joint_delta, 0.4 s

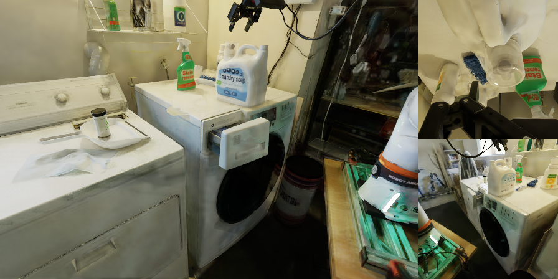R joints -14 -1 -4 -98 -9 127 15, 642 -240 307, 42 -26 -87, 52 85 -1, 88. Camera 332 720 312, 35 -80 -48, -91 -42 4

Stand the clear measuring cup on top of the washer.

R496506500506507502491500
